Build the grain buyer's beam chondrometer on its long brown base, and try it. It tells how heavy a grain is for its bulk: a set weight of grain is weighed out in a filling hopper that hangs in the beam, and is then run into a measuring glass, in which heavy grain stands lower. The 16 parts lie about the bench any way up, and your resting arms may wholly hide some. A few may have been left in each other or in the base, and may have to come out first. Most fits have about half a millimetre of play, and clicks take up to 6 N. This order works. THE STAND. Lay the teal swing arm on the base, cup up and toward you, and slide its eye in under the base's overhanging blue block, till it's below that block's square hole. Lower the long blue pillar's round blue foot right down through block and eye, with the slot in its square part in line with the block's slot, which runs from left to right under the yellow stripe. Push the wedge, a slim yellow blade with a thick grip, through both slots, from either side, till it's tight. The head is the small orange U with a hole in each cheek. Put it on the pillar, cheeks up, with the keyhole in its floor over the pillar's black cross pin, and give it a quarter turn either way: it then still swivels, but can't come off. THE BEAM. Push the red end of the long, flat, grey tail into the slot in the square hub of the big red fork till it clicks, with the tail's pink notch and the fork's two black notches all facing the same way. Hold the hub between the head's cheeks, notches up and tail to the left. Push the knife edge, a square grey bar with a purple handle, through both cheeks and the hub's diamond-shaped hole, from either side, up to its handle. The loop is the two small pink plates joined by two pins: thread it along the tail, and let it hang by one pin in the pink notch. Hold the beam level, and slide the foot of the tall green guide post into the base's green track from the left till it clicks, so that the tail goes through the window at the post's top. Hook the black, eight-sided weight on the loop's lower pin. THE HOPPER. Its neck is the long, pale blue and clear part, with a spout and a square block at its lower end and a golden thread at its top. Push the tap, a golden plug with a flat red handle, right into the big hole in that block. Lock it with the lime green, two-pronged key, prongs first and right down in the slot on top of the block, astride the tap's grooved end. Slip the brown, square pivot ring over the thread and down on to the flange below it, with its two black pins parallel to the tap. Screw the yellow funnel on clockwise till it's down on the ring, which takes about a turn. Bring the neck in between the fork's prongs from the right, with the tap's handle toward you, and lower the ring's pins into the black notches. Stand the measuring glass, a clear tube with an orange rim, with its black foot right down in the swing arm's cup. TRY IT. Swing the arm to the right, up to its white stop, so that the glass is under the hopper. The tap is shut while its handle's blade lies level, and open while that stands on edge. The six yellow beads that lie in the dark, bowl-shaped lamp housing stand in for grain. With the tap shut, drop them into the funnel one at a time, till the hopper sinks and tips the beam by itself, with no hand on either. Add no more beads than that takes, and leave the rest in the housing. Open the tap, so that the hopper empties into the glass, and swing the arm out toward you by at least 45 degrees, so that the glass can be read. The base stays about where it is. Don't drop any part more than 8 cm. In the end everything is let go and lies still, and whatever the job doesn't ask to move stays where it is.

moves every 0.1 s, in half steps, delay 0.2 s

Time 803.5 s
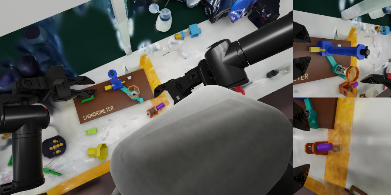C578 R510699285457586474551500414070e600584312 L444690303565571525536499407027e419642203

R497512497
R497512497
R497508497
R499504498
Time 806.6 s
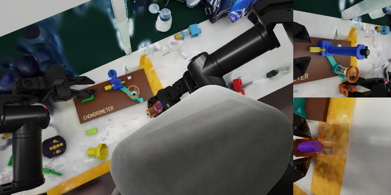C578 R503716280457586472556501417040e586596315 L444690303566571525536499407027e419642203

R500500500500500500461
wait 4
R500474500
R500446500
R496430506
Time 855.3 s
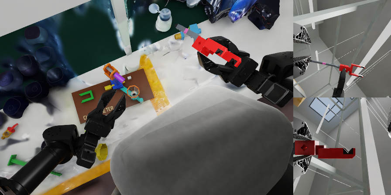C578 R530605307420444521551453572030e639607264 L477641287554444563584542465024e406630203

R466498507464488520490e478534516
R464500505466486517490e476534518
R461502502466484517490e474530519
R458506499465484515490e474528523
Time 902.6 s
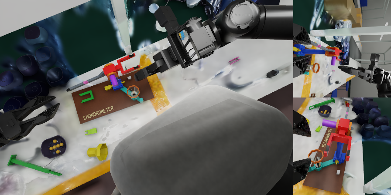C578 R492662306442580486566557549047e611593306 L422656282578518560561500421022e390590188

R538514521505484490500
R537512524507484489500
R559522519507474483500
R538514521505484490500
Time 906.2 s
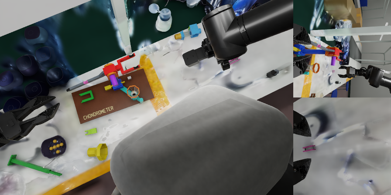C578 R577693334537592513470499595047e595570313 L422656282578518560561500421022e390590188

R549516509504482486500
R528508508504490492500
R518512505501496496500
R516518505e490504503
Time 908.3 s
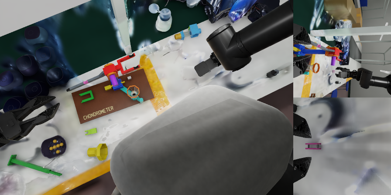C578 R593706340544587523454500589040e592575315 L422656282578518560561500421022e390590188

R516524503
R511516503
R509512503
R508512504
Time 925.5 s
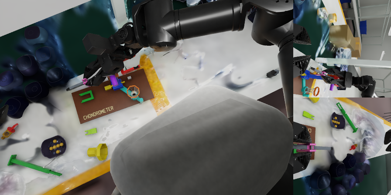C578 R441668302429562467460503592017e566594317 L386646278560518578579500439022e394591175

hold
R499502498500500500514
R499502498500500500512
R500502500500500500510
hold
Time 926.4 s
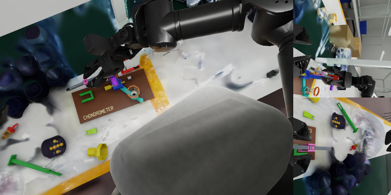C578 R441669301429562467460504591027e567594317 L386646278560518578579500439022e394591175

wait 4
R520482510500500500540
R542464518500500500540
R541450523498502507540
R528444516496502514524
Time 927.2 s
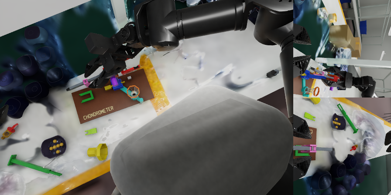C578 R443668302430562466459504591037e568594317 L386646278560518578579500439022e394591175

R515446508493504523512
R505444503491506530505
R523462505491506526500
R537472511494504521500
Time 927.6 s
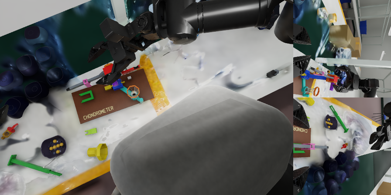C578 R448657306423554466461502592078e579592317 L386646278560518578579500439022e394591175

R554488518497504511500
R564498522497502505500
R555500520
R555506522
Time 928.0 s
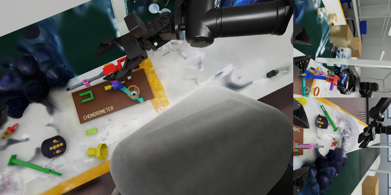C578 R457650309414540467464500593079e592595313 L386646278560518578579500439022e394591175

R561504520
R567510525
R567508525
R567508525
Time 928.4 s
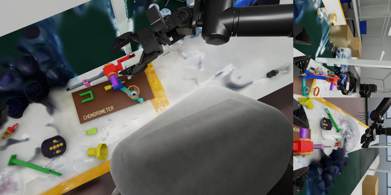C578 R469651313414539467464500593079e602595310 L386646278560518578579500439022e394591175

R567508527
R562508524
R552508523
R542506518
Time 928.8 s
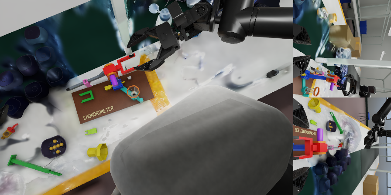C578 R483653318414539466464500593079e610594306 L386646278560518578579500439022e394591175

R534506514
R529504512
R521502508
R507506502
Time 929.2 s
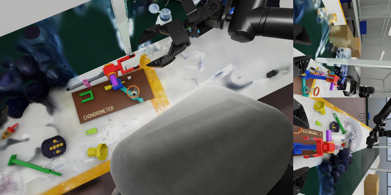C578 R491654321414539466464500593079e614594303 L386646278560518578579500439022e394591175

R496508499
R491510497
R491508497
R492508496
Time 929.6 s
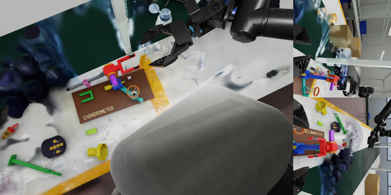C578 R492655322414539467464500593079e615594303 L386646278560518578579500439022e394591175

R491506497
R492506496
R495504497
R498502501
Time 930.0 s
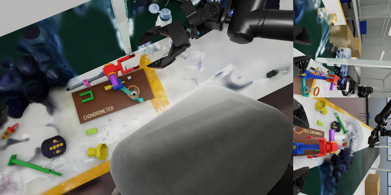C578 R491656321414539467464500593079e614595303 L386646278560518578579500439022e394591175

hold
hold
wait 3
R480506492501500502490
R464514486501500502490
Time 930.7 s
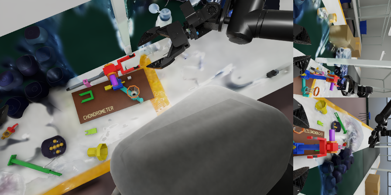C578 R490657321414539467464501593079e613595304 L386646278560518578579500439022e394591175

R474512485500498500492
R480512490
R477514493
R482510491
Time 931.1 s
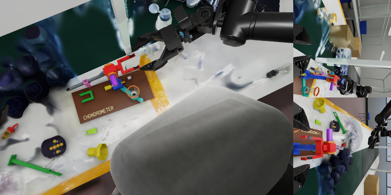C578 R485658319414538467464500593070e610597305 L386646278560518578579500439022e394591175

R487510494
R486510496
R485508492
R492506496
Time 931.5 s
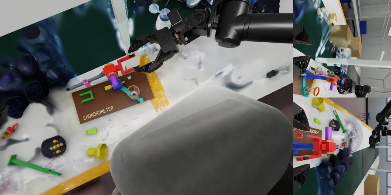C578 R481660318414538467464500593069e607598306 L386646278560518578579500439022e394591175

R495506497
R493506498
R491506497
R491506497
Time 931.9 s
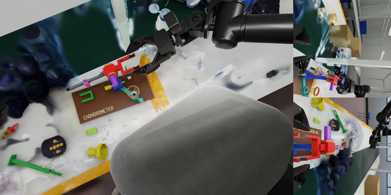C578 R479661317414538466464500593069e606599307 L386646278560518578579500439022e394591175

R492506496
R497504497
hold
hold
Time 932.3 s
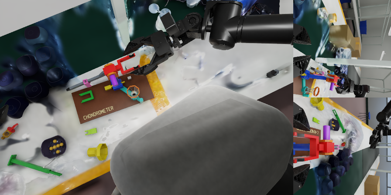C578 R477662316414538466464500593069e605599308 L386646278560518578579500439022e394591175

hold
R500502500500500500460
R500502500500500500460
R500502500500500500460
R500500500500500500460
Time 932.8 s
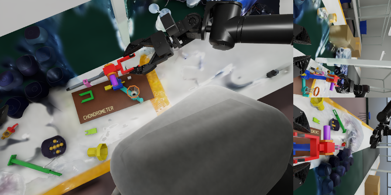C578 R477662316414538466464500593057e605599308 L386646278560518578579500439022e394591175

R500500500500500500460
R500500500500500500460
hold
hold
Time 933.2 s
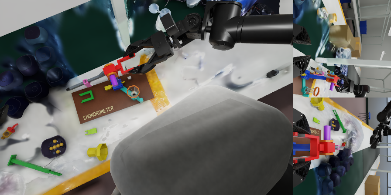C578 R477662316414538466464500593053e604600307 L386646278560518578579500439022e394591175

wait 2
R500504500498500507490
R500506500496502514490
R499512498492502515490
R499510498492502515490
R500506500494502508490
hold
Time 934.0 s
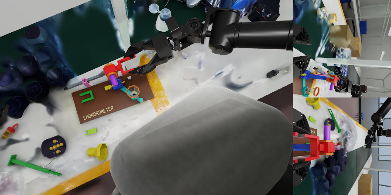C578 R477664316411529466464499593053e604604306 L386646278560518578579500439022e394591175

hold
hold
hold
L498500501500498500500e501500497
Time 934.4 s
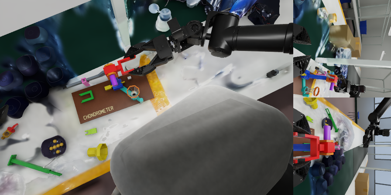C578 R477664316410527466465500594053e603606306 L386646278560518578579500439022e394591175

L494504502499494498500e504502492
L488510502499486496500e506504486
L480516502496480495500e510506478
L474522498496476493500e514508472
L468522498498470492500e519510467
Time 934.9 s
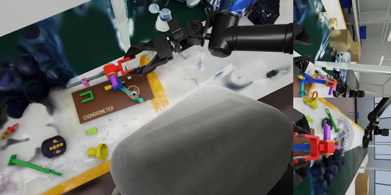C578 R477664316410527466465500594053e603606306 L384648279554518582583498445022e395592173

L464532493495464491500e523512461
L461538489493460490500e526514456
L459544484493458490500e530516455
L459550475493456490500e535520453
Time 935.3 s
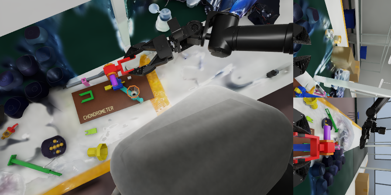C578 R477664316410527466465500594053e603606306 L376654278534518592594492467022e399594166

L458558467490454488500e539522452
L463562462488452487500e544522452
L467566456486450488500e548524453
L475568447486450488500e552526454
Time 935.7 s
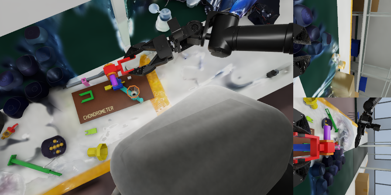C578 R477664316410527466465500594053e603606306 L366665273503524597599483501022e406598156

L483570440486452488500e556528457
L493570437484452488500e559530460
L500568435482452489500e560530464
L510562434482456491500e561530468
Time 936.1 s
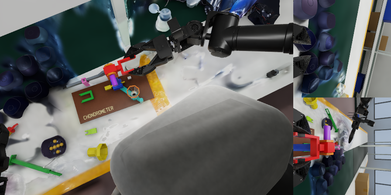C578 R477664316410527466465500594053e603606306 L360680261470537588589478539022e417603148

L519558433482458491500e563530474
L527554433484458488500e564530477
L534544437484462490500e563528480
L537538440483466493500e560528485
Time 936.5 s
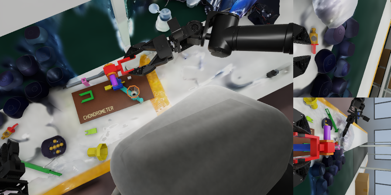C578 R477664316410527466465500594053e603606306 L361694246447551567569481569022e429609141

L539532445483468493500e558526490
L540524449485470492500e554524493
L540516456486472494500e551522496
L538512461486476496500e547520497
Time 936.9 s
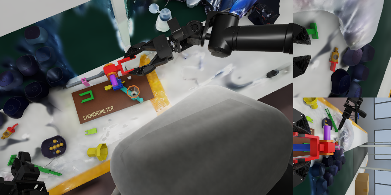C578 R477664316410527466465500594053e603606306 L369702232435562544548488587022e442615138

L536508468488480495500e542516499
L531504471490484495500e535512499
L525500479493488498500e527510500
L516498484496490499500e521508500
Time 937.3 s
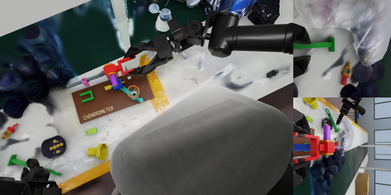C578 R477664316410527466465500594053e603606306 L376705224432568526533497594022e450618138

L512500492497494499500e513504500
L505500496e504502501
hold
hold
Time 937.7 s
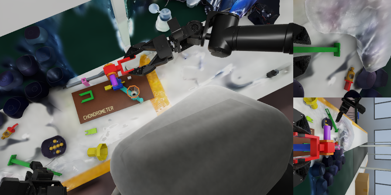C578 R477664316410527466465500594053e603606306 L379705221431569520527499596022e454620138

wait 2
L490508503500500500511
L483516505500500500511
L481518506500500500508
L485516505
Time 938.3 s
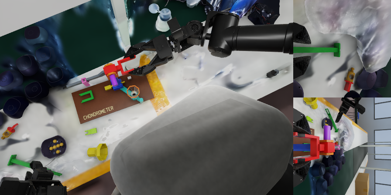C578 R477664316410527466465500594053e603606306 L378706221431569520527499596027e454621138

L485516505
L491510505
L493510504
L491512505
